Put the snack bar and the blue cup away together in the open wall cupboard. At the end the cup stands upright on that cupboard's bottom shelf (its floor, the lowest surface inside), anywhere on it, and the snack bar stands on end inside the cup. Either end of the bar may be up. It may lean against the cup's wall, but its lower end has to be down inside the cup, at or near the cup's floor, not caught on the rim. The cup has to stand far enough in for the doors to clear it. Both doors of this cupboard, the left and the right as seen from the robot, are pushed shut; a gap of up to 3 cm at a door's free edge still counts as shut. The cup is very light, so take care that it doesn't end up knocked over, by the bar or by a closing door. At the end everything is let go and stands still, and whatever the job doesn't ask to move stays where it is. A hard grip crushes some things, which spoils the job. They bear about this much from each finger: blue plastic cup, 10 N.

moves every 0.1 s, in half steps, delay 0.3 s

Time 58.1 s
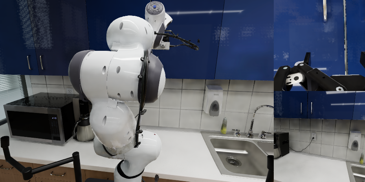C515 R527489500513535593401499514087e486514337

R497496499
hold
R500498504
R500500504
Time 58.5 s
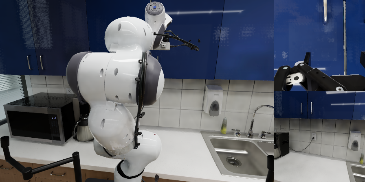C515 R526490498513534593401500514087e485514336

R502500503
R502500503
R502498503
R502498503
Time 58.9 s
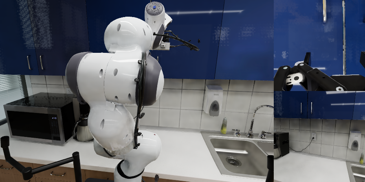C515 R526490498513534593401500514087e485514336

R502498503
R502498503
hold
hold
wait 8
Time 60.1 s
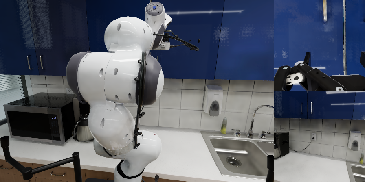C515 R526489498513534593401500514087e485514336

done
